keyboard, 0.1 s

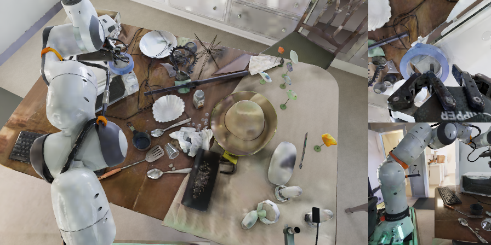R -322 805 715, 5 99 14, -100 4 5, 44. Camera 1038, 0 89 46, 100 0 0

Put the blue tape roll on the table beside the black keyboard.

> f3 x1
